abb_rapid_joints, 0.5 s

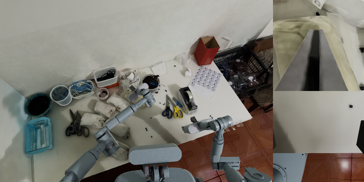R joints 151 -79 -91 -123 21 136 0, 384 -299 148, 30 8 -95, 24 -97 0, 88. L joints -166 -115 146 -44 5 87 -97, 697 50 79, 47 23 -85, 62 -78 13, 0. Camera 61 53 1254, 48 -2 -88, -8 -100 -2
T_ROB_R: MoveAbsJ [150.6,-79.4,-90.6,-123.2,21.4,135.8,0.3], vmax, fine, tool0;
T_ROB_R: g_MoveTo 88.0;
T_ROB_L: MoveAbsJ [-165.9,-115.0,146.0,-44.2,4.7,86.5,-97.1], vmax, fine, tool0;
T_ROB_L: g_MoveTo 0.0;

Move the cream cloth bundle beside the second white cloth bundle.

T_ROB_R: MoveAbsJ [150.5,-79.7,-90.8,-123.4,21.3,135.8,0.6], vmax, fine, tool0;
T_ROB_L: MoveAbsJ [-165.9,-115.4,146.6,-43.8,4.4,86.3,-97.1], vmax, fine, tool0;
